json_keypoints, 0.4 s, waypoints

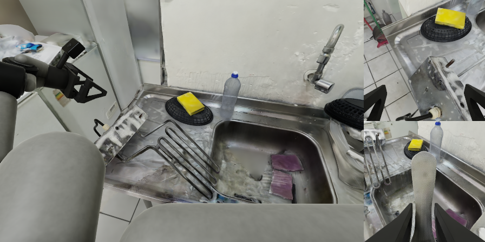R 267 -363 241, 73 61 -32, 64 -77 0, 25. L 520 329 244, 54 -55 -64, -71 -70 1, 89. Base. Camera 62 61 573, 69 0 -73, 0 -100 0
{"right": {"points": [179.3, -435.7, 279.5, 252.2, -345.5, 241.2, 281.1, -380.0, 241.4]}, "left": {"points": [455.2, 395.4, 320.3, 481.5, 291.1, 244.3, 558.5, 367.7, 243.5]}, "base": [0.0, 0.0, 0.000]}

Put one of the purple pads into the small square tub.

{"right": {"points": [179.3, -435.6, 279.4, 260.3, -355.1, 241.2, 273.1, -370.4, 241.2]}, "left": {"points": [455.3, 395.3, 320.3, 480.9, 290.5, 244.3, 559.0, 368.0, 243.3]}, "base": [-2.2, -9.1, -0.040]}
